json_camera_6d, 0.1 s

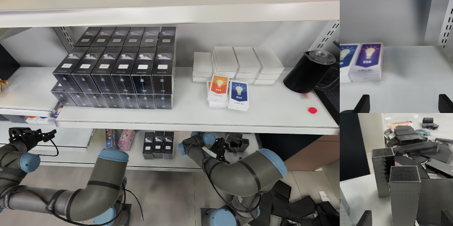R 419 308 1089, 83 55 11, -42 73 -54, 88. L -700 101 912, 7 -35 93, 100 2 -7, 88. Camera 1187, -3 -61 -80
{"right": {"position": [0.419, 0.308, 1.089], "rotation": [0.381, -0.400, -0.834, -0.415, 0.732, -0.541], "gripper": 0.088}, "left": {"position": [-0.700, 0.101, 0.912], "rotation": [-0.004, -0.936, -0.353, 0.998, 0.021, -0.066], "gripper": 0.088}}

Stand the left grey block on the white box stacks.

{"right": {"position": [0.429, 0.313, 1.087], "rotation": [0.378, -0.396, -0.837, -0.425, 0.729, -0.537], "gripper": 0.078}, "left": {"position": [-0.700, 0.101, 0.912], "rotation": [-0.004, -0.936, -0.353, 0.998, 0.021, -0.066], "gripper": 0.088}}
